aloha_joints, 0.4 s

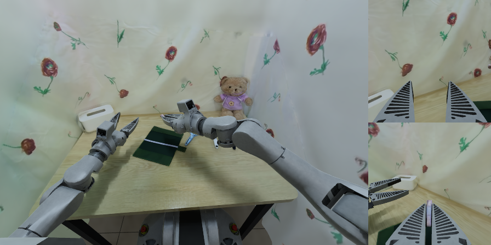R joints -51 -32 -39 -118 41 -39 -7, 454 109 152, 67 65 -35, 69 -72 0, 12. L joints 91 35 1 -105 -20 -8 1, 475 295 140, 98 -17 -2, -17 -96 -21, 85. Base. Camera -112 24 578, 78 -1 -63, -1 -100 -1
[1.586, 0.613, 0.018, -1.829, -0.357, -0.136, 0.019, 0.71, -0.892, -0.552, -0.681, -2.062, 0.722, -0.687, -0.122, 0.10, 0.000, 0.000, 0.000]

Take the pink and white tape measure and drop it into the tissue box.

[1.605, 0.683, 0.012, -1.834, -0.384, -0.176, -0.109, 0.71, -0.880, -0.547, -0.691, -2.044, 0.712, -0.664, -0.106, 0.00, 0.000, 0.000, 0.000]
